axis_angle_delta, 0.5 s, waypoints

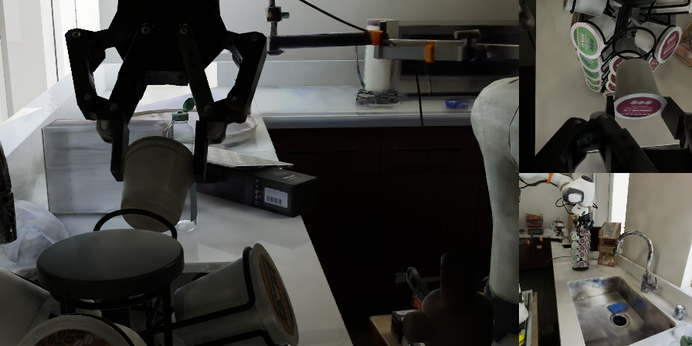R 439 267 342, 10 54 -84, 99 -15 1, 49. Camera 437 719 463, -14 -95 -27, -99 14 0

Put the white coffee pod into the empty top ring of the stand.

position: 0.3 1.4 0.4; rotation: 0.96 0.23 -0.15 2.0; gripper: 0.9
